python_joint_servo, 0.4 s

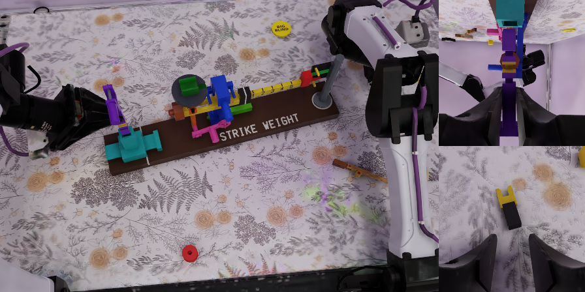R joints 3 153 132 -89 65 112, 466 -424 30, -10 -91 -40, -99 11 0, 38. L joints 4 95 72 -62 44 -99, 326 191 170, 14 -69 -71, 98 20 -1, 14. Camera -47 19 813, 42 -2 -91, -7 -100 -1
right.servo_j([0.045, 2.674, 2.305, -1.546, 1.137, 1.947])
right.gripper.move(0.038)
left.servo_j([0.077, 1.654, 1.263, -1.087, 0.768, -1.731])
left.gripper.move(0.014)

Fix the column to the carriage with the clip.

right.servo_j([0.022, 2.641, 2.229, -1.447, 1.131, 1.892])
right.gripper.move(0.039)
left.gripper.move(0.000)
